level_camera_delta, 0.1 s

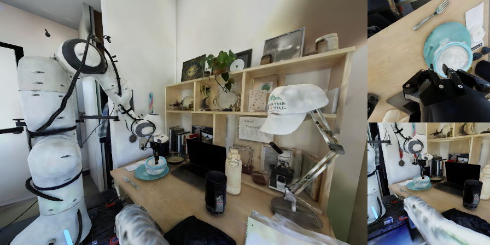R -194 369 785, -2 98 18, -34 -18 92, 36. Camera 505, 0 12 99, 100 0 0

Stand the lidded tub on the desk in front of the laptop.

R508504504499493502499
